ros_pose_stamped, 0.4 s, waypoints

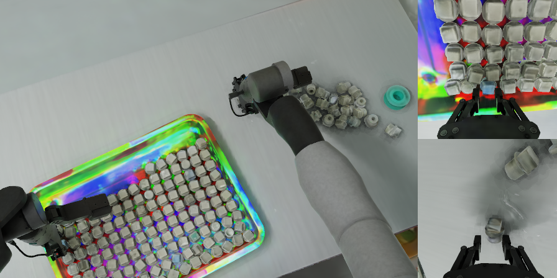R 622 -129 27, 33 11 -94, -92 -19 -34, 32. L 342 314 51, 1 0 -100, -97 -25 -1, 23. Camera 108 33 1162, 35 -6 -94, -17 -99 0
right_pose: {position: {x: 0.6222, y: -0.1291, z: 0.0273}, orientation: {x: -0.764, y: 0.621, z: -0.096, w: 0.147}}
right_gripper: {position: 0.0316}
left_pose: {position: {x: 0.3419, y: 0.3144, z: 0.0506}, orientation: {x: -0.790, y: 0.613, z: -0.003, w: 0.004}}
left_gripper: {position: 0.0229}

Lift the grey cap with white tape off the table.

right_pose: {position: {x: 0.6206, y: -0.1277, z: 0.0193}, orientation: {x: -0.765, y: 0.620, z: -0.095, w: 0.147}}
right_gripper: {position: 0.0314}
left_pose: {position: {x: 0.3405, y: 0.3149, z: 0.0426}, orientation: {x: -0.789, y: 0.615, z: -0.001, w: 0.004}}
left_gripper: {position: 0.0237}
